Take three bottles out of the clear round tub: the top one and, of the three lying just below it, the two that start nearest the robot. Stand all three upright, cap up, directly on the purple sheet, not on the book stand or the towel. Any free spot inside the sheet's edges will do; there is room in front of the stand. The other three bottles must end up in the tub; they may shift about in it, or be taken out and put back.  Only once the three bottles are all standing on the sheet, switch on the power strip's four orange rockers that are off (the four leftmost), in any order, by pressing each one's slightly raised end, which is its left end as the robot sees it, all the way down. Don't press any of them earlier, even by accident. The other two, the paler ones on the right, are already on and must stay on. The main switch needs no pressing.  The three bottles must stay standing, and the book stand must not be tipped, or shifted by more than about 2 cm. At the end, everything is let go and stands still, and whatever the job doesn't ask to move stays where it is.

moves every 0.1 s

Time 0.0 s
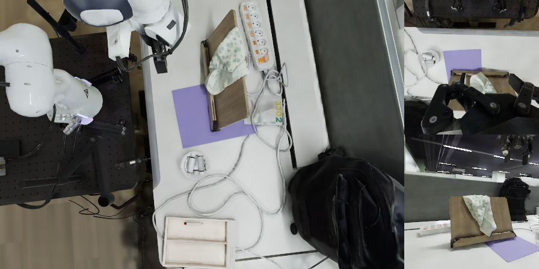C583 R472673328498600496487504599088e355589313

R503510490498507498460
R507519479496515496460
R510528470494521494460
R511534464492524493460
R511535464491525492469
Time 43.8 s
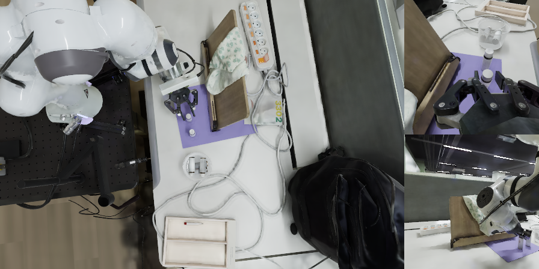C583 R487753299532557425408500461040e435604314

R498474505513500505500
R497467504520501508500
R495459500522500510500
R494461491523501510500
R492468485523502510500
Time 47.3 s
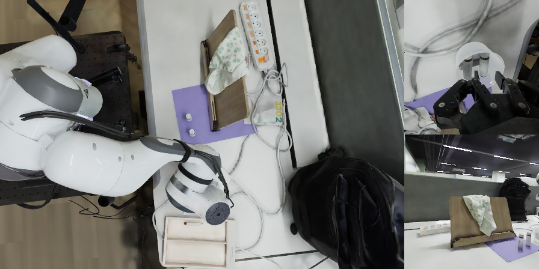C583 R493749248480593532403478504040e423612269

R503496496502497497500
R502496496502498498500
R501497498
R501498500
R501499502
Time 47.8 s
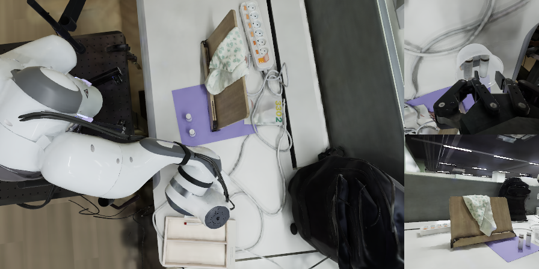C583 R493748246481593533402479501040e422612269

R501500503
R501500503
R501500502
hold
hold
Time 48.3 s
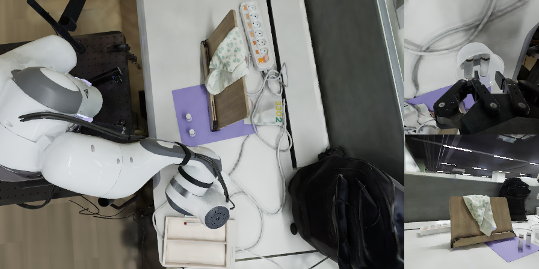C583 R493748247481592533402480501040e423612269

hold
hold
R497510504501500500488
R494519507501500500488
R493525509502499500492
R493526509
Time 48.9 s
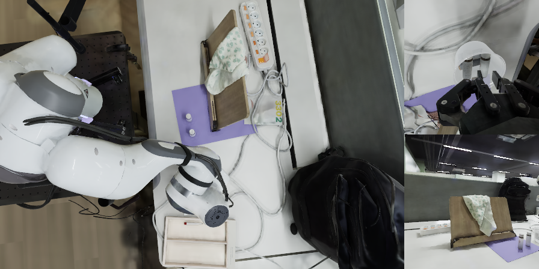C583 R492751249480591536402478500028e423613268

R494524507
R495519504
R496515502
R496513501498499498500
R496512500498499498500
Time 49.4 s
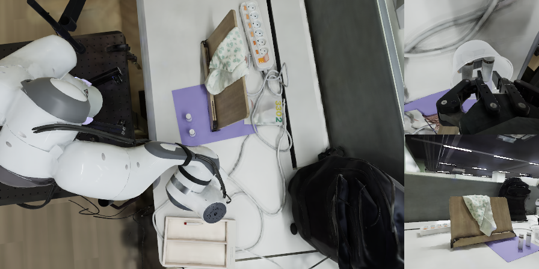C583 R491757252480590538402478500029e425616266

R495513500497499498500
R495513500497499498500
R495512500497499499500
R495510499497498499500
R496507497497498499500
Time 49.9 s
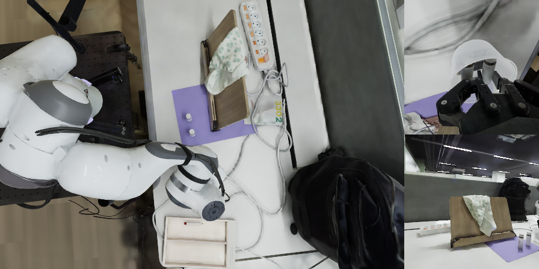C583 R490760253480590538402478500029e425617265

R497506496496498499500
R497505496496499498500
R497505496496499498500
R497505496496499499500
R496503497497498500500
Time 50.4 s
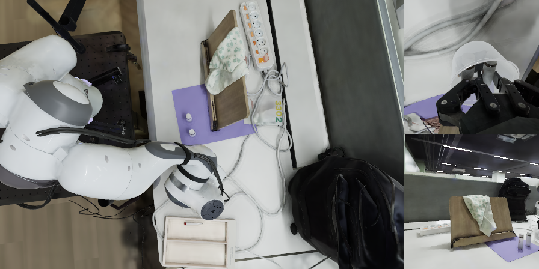C583 R491761253481591537402480500029e425617265

R496501497
R497500498
R497500498
R497500498
R498500499
